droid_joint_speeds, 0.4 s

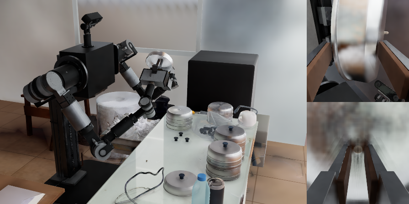R joints -60 98 48 -93 125 35 -86, 405 88 392, 0 83 56, 100 0 0, 12. L joints 58 78 101 103 50 56 -30, 404 132 328, -1 -82 57, 0 57 82, 42. Camera 1021 -1742 852, -32 88 -34, 94 34 0

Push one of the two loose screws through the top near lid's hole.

[-0.01, -0.01, 0.00, -0.01, 0.01, 0.01, 0.00, 0.84, 0.00, 0.00, 0.00, 0.00, 0.00, 0.00, 0.00, 1.00]
